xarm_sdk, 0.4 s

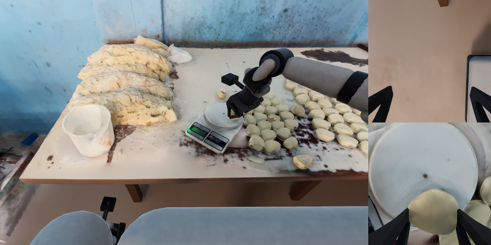R 540 -129 69, 26 17 -95, 57 -82 1, 50. L 238 339 -227, 32 22 -92, -1 -97 -24, 89. Base. Camera 62 60 515, 70 -1 -72, -1 -100 0
right.set_servo_cartesian([540.4, -129.3, 68.9, 179.5, -17.9, 35.0])
right.set_gripper_position(470)
left.set_servo_cartesian([237.9, 339.2, -227.1, -165.5, -18.1, -5.5])
left.set_gripper_position(844)
base.move(0.0, 0.0, 0.0)

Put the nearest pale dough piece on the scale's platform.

right.set_servo_cartesian([562.1, -100.6, 65.8, 180.1, -17.9, 35.4])
right.set_gripper_position(454)
left.set_servo_cartesian([238.1, 339.2, -227.3, -165.4, -18.1, -5.5])
base.move(0.0, 0.0, 0.2)
